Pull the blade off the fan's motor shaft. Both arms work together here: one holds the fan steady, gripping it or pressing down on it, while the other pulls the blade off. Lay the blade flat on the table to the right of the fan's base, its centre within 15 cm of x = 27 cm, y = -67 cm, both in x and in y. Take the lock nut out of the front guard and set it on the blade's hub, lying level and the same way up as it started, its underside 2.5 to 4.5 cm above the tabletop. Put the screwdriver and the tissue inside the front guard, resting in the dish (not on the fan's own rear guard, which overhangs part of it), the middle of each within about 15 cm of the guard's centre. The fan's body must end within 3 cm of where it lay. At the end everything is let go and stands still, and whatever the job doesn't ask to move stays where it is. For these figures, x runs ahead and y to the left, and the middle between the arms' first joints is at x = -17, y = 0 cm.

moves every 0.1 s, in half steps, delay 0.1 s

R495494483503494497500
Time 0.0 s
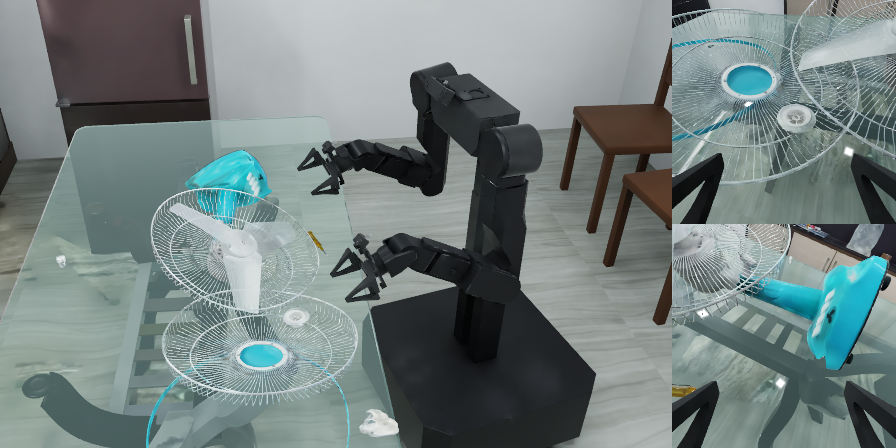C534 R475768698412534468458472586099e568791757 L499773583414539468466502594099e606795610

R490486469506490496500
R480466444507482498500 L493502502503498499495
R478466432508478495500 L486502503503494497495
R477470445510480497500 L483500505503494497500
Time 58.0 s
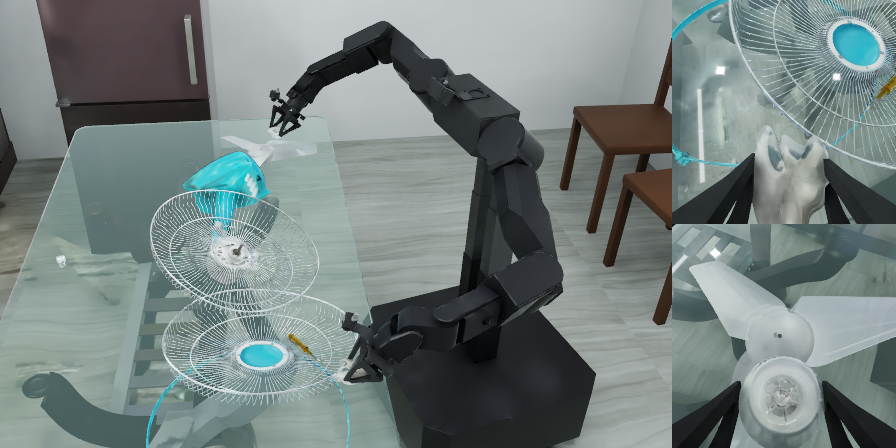C534 R446779796441572463447500585062e533697806 L501765509432573503510505599047e602729541

L452464540498504512490
L452474534496498505490
L440474548496502505490
L453470541495506509490
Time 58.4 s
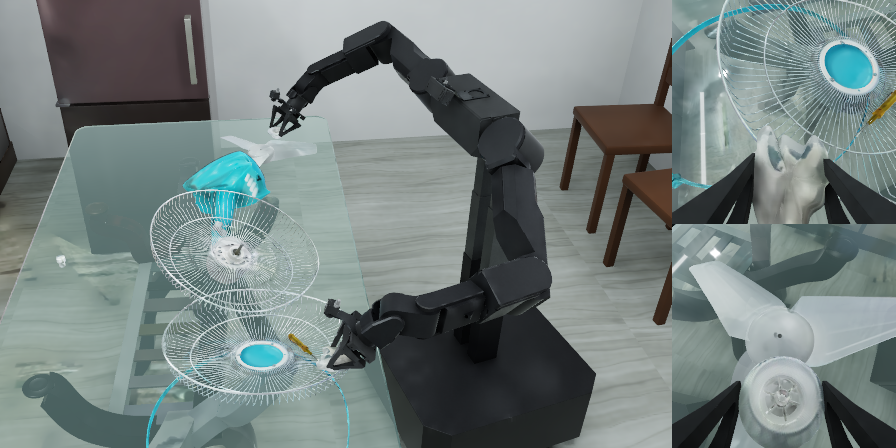C534 R446779796441572463447500585062e533697806 L490763517430571503510506599047e597733542

L460480534494504506490
L457492531495498502490
L439492552496502505490
L455488543496506505490
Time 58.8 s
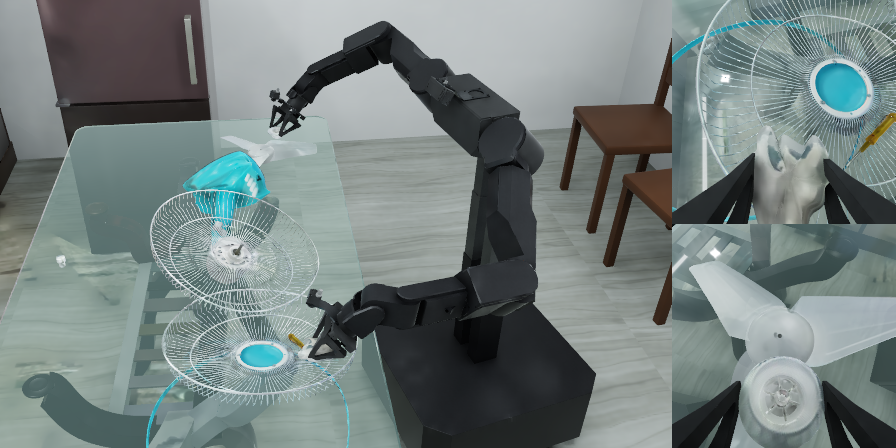C534 R446779796441572463447500585062e533697806 L480765526429570501510508599047e590736544

R491502495 L462494533496504505490
R483504488 L460502524494498504490
R475504480 L446512542
R478504484 L462506535
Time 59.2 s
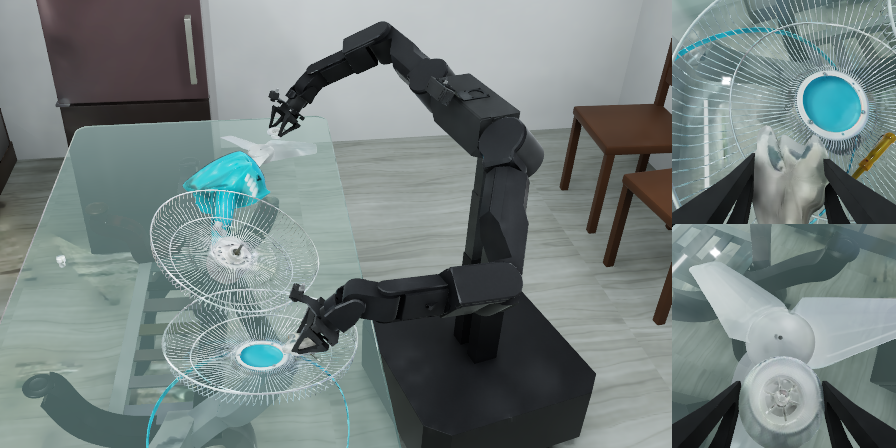C534 R445780794442572463446500584062e532698806 L472768532429570500510511599047e584739546

R476506483 L471510521499500504490
R469508487 L469520510494496504490
R461510479 L460536524
R470508483 L470528523
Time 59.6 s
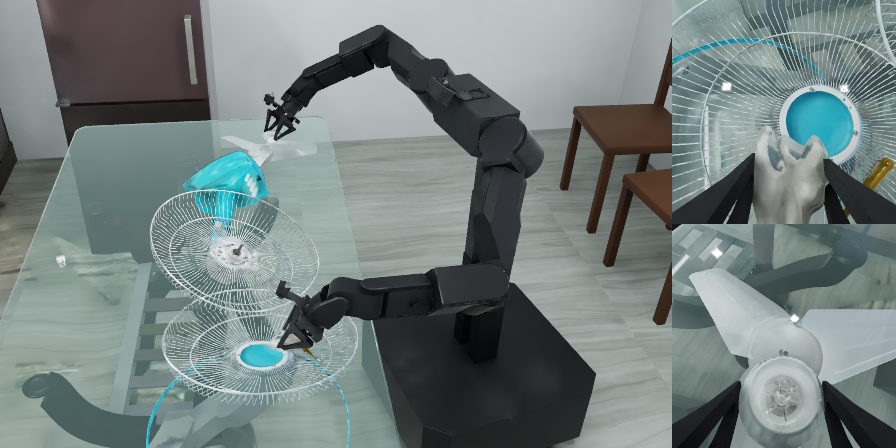C534 R440782789442572462446501584062e529701804 L464775540428569500512512599047e577743550

R476508491 L480526508497498501490
R477510500 L483524494495494502490
R474512495 L483534505
R477512487 L481532512
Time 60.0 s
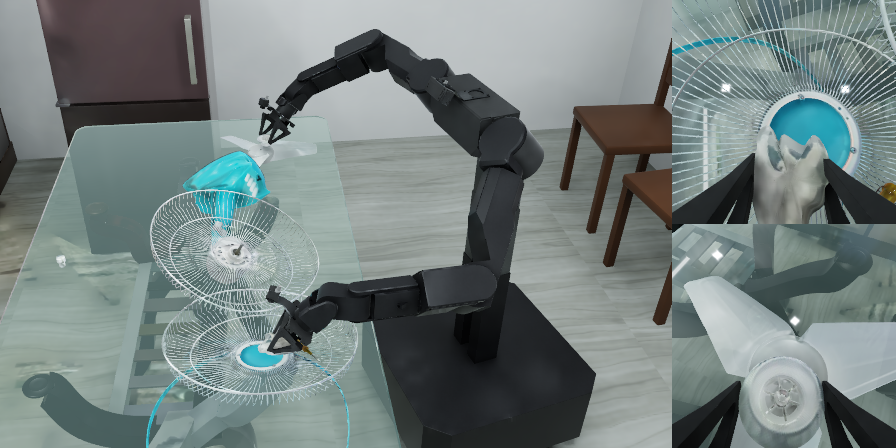C534 R437783788441571462446501584062e526703803 L460781542427569498510514598047e573745552

R481508493 L489522500499498502490
R485508499 L495518490e495512509
R489512502 L497512490
R491514501 L493504495
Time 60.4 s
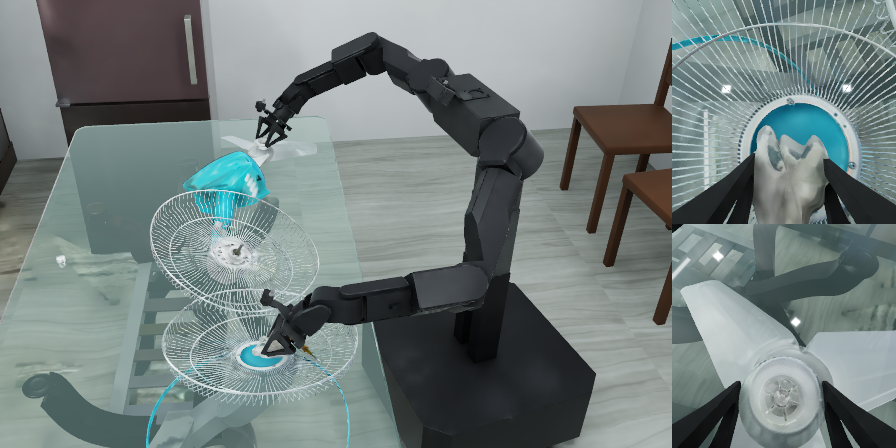C534 R435785786441571461446501584062e524705802 L456785545427568497511515598047e569747555

R495516502 L497504490
R497518503 L500508487497496501490
R498522506 L500508489
R498524506 L498508495
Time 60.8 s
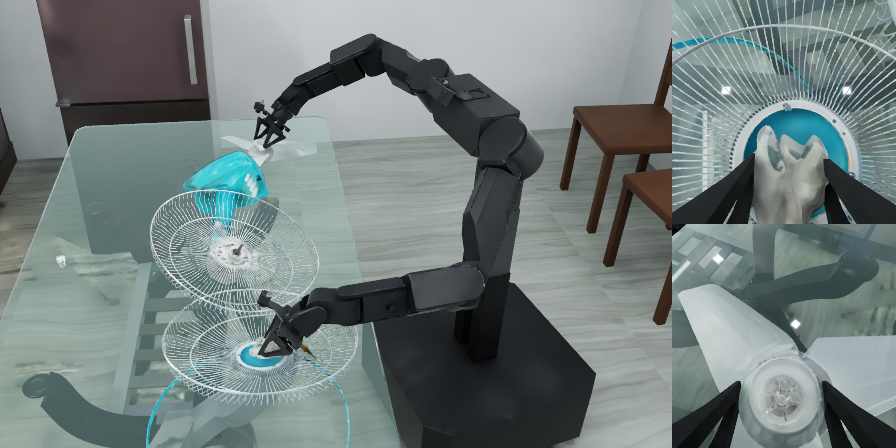C534 R433785785440570461446501584062e523706801 L455786545426567497510516598047e568748556

R501520504503500497532 L501508492500498500540
R502516505503500497532 L504504489500496500540
R502514507503502499528 L505498487500496500540
R502512507503502499508 L506498489500498500522
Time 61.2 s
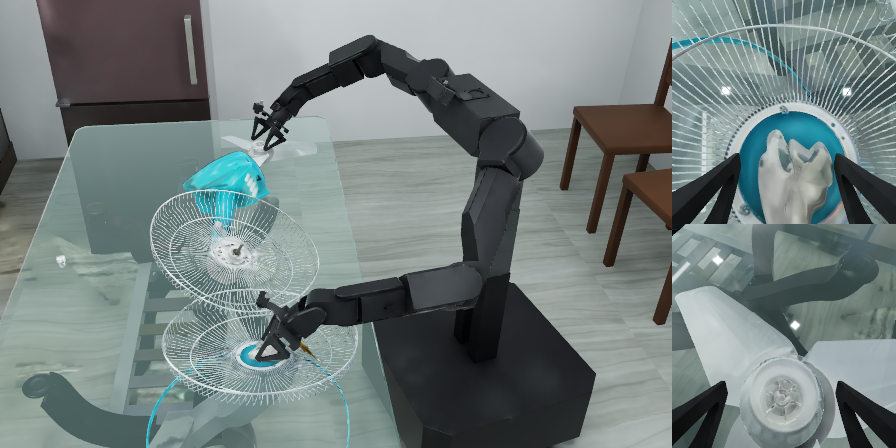C534 R432785785439570461447501585092e522706801 L454787545426567496509516598088e567749556

R505514504 L506498489500500500508
R505514504 L506498489
R505512504 L505498487
R503506503 L505496487
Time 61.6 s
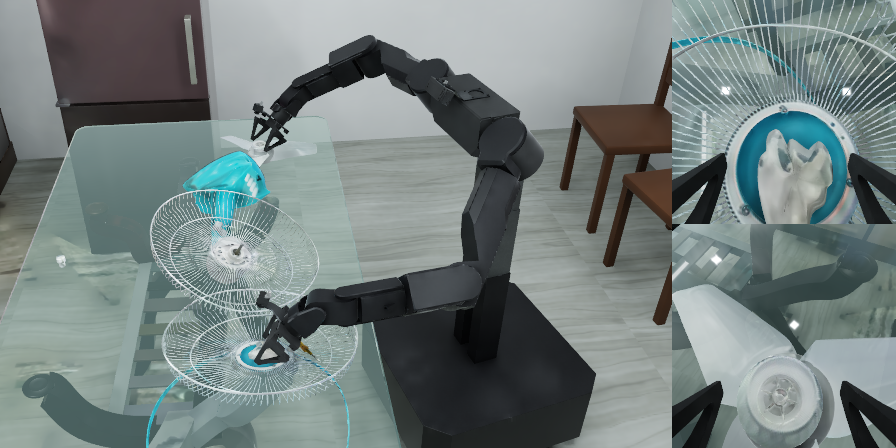C534 R433787786440570462447501585092e522706801 L454787545426568497510516598095e567749556

L504498489
L503496492
L503498492
L503496492
L502498494
L502498494
L501498496
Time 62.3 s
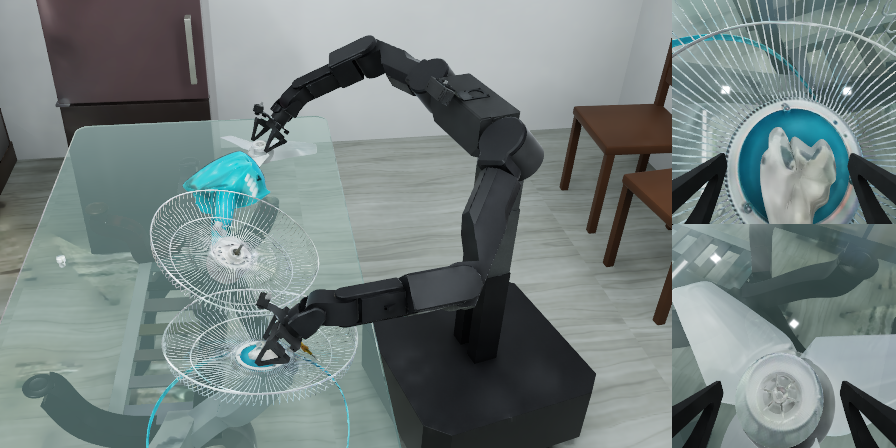C534 R433787786440570462447500585092e522707801 L455787545427568496509516598095e567748556

hold
hold
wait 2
R505482504 L506482500
R512464509 L515464501
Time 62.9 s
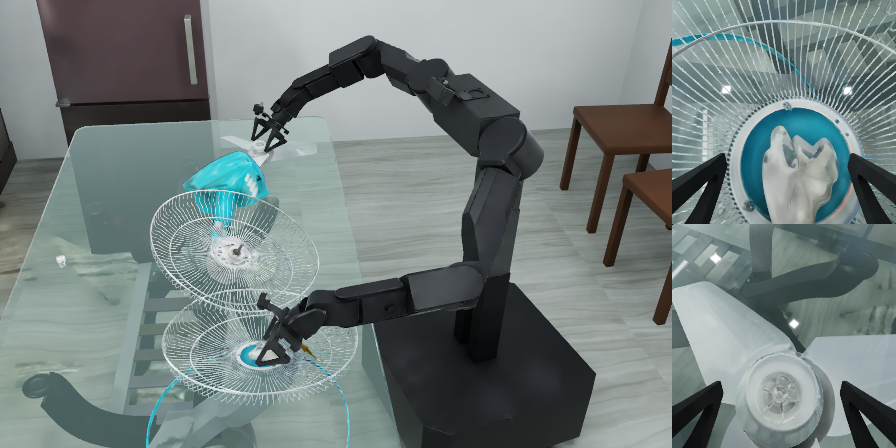C534 R434787786441571462447501585092e524705802 L456787543428569495509516598095e569748555

R515442512 L518440502
R517426517 L517430512500502506500
R516404514496500505500 L524424517498504506500
R520394509495500507500 L530416517498504506500
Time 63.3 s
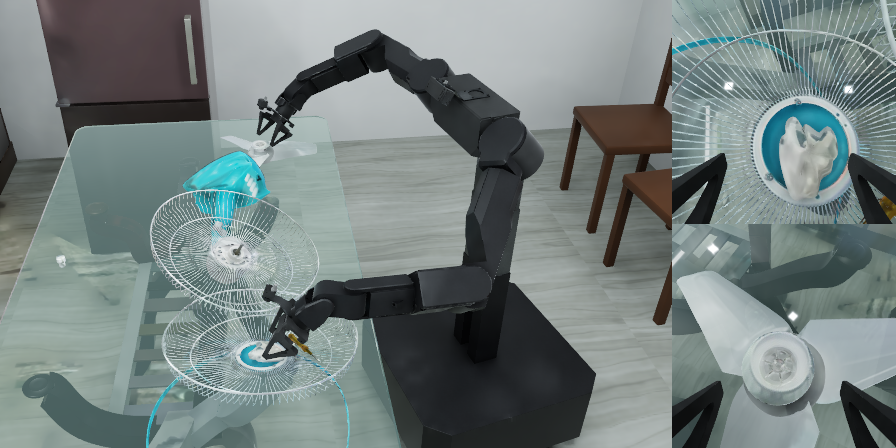C534 R439780790443574464447500585092e529701804 L461777543428569495508515599095e573746553

R522388514495500507500 L535404515498504506500
R529388515496500505500 L536400517498504506500
R519404513497500509500 L527418518498504506500
R515422505495498507500 L521438518498504506500
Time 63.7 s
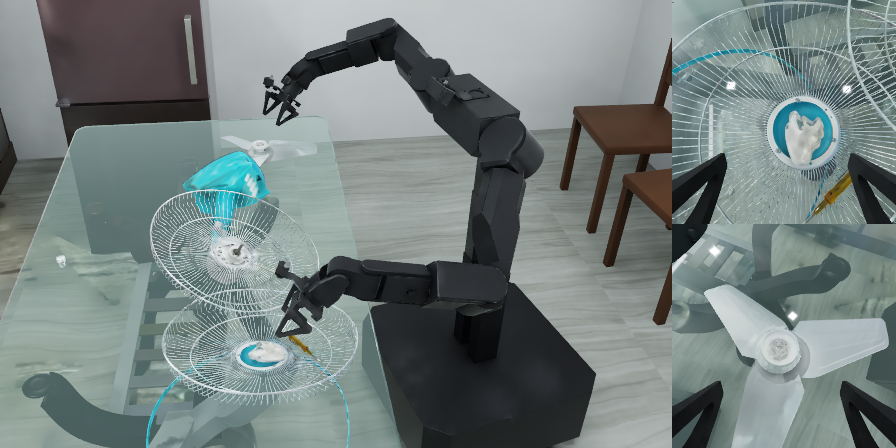C534 R444762794442573464447500585093e538694808 L469761543428569494507516598095e579744549

R507454498 L509466516
R496468492497500508500 L502482513
R498478493498500506500 L500494513
R499478496 L500494513
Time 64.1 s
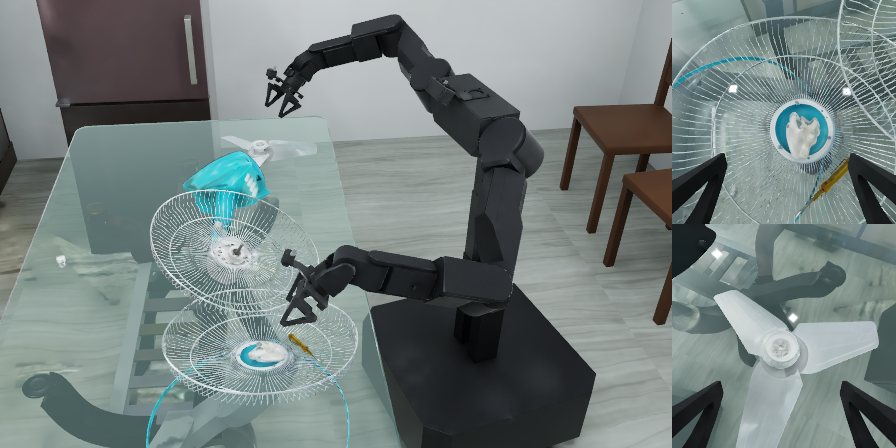C534 R446760794443573463447500585093e542691809 L470757543427568494507516598095e581743548

R499478502 L500494513
R497478501 L500494513
R497484501 L499496508
R497490497 L501500504
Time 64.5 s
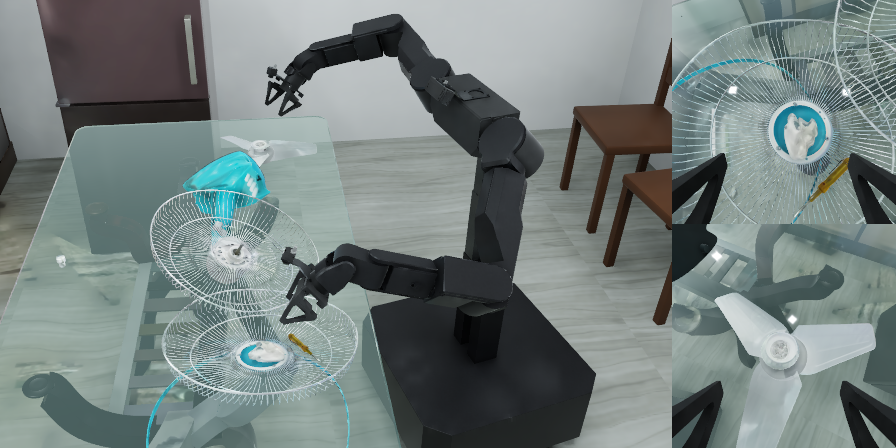C534 R445757794441572464447500585093e542691809 L470756544426568495508517598095e581743548

R499494497
R499496497
hold
hold
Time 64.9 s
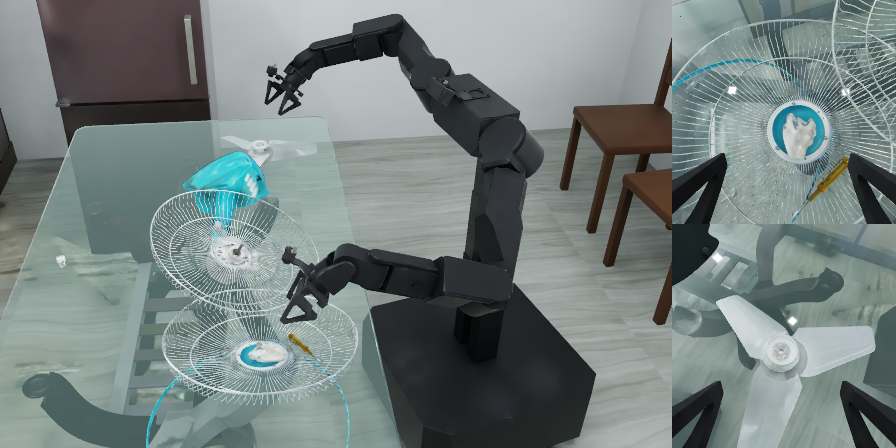C534 R445757794441572463447500585093e542691809 L470757545427568495508516598095e581743548

hold
hold
hold
hold
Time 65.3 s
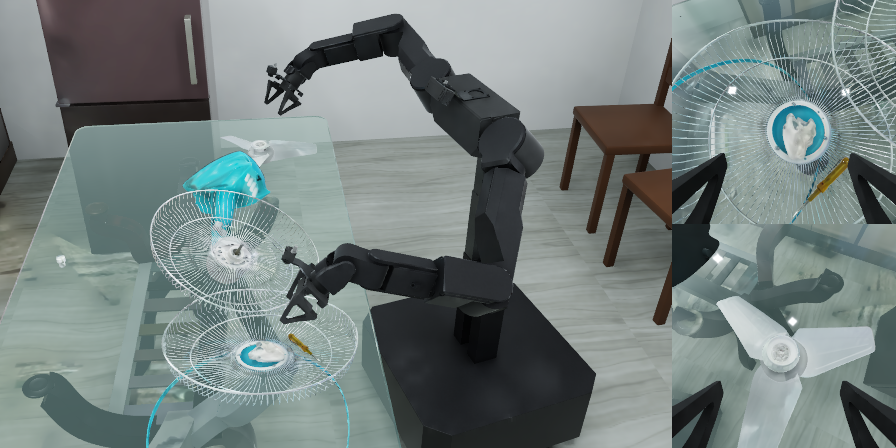C534 R445757794441572463447500585093e543691809 L470756545426568495508516598095e581743548

hold
hold
hold
hold
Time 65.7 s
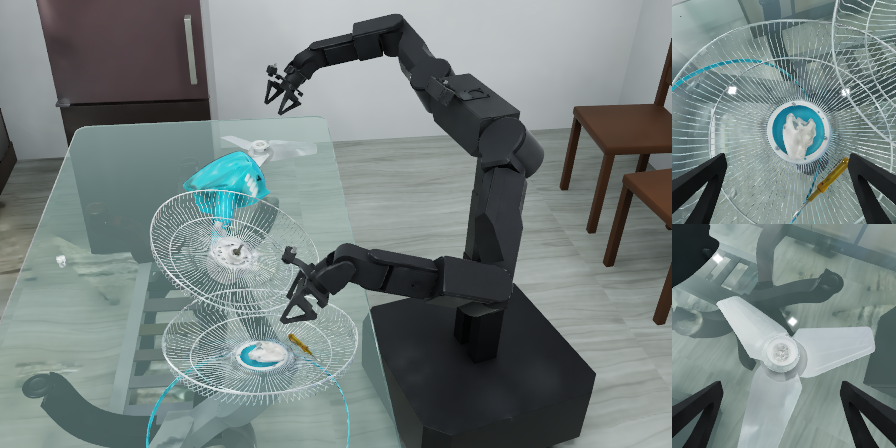C534 R445757794441572463447500585093e543691809 L470756545426568495508516598095e581743548

hold
hold
hold
hold
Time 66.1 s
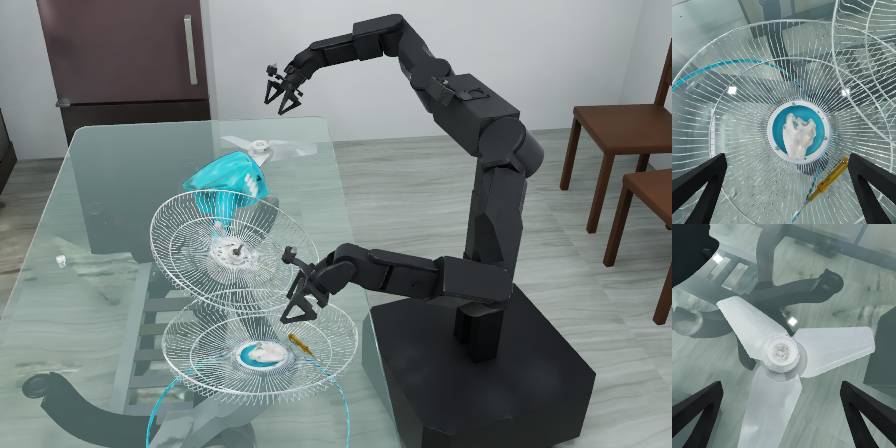C534 R445757794441572463447500585093e543691809 L470756545426568495508516598095e581743548

done
